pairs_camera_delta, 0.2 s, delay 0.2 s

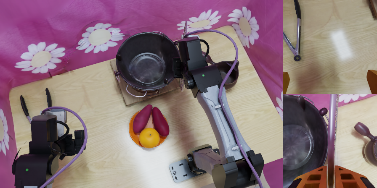R 147 -103 950, 0 -28 96, 100 0 0, 5. L -239 130 867, -3 -15 99, 100 -6 2, 91. Camera 1078, 0 -36 -93

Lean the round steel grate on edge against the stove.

R: position x=+0 y=+3 z=+2 rotation rx=-0.5 ry=+0.1 rz=-0.1 grip=+21 | L: position x=+0 y=+0 z=+0 grip=+1
